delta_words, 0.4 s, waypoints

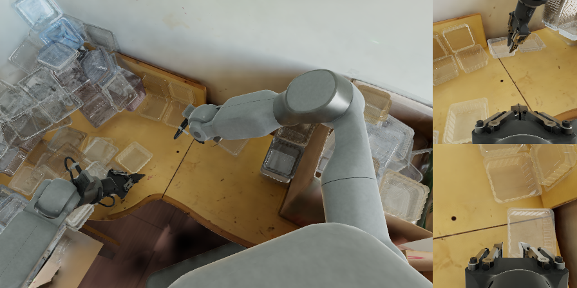R -42 1031 533, -6 93 36, 57 -26 78, 30. L -234 962 346, 57 67 48, 64 0 -76, 0. Camera 1080, 0 90 43, 100 0 0

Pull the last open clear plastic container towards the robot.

R down 28 away 8 tipaway 0 close 6 L right 0 tipaway 0
